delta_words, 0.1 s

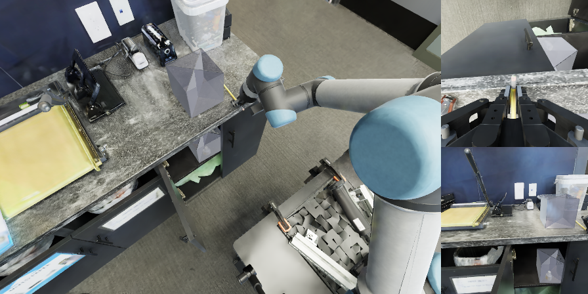R 81 744 562, -18 94 29, -85 0 -52, 7. Camera 1147, 0 89 45, 100 0 0

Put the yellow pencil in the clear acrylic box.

R left 1 up 2 away 1 close 6
